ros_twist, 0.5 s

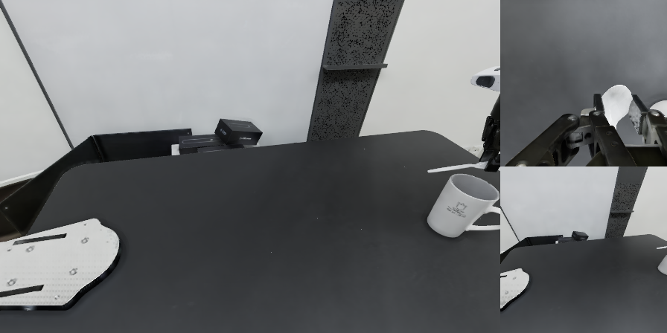R 574 -211 133, -5 -17 -98, -83 55 -6, 30. Camera 271 448 463, 76 -21 -61, -25 -97 2

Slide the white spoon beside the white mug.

twist: {linear: {x: 0.010, y: -0.014, z: -0.105}, angular: {x: 0.37, y: -0.28, z: 0.09}}
gripper: {position: 0.000}
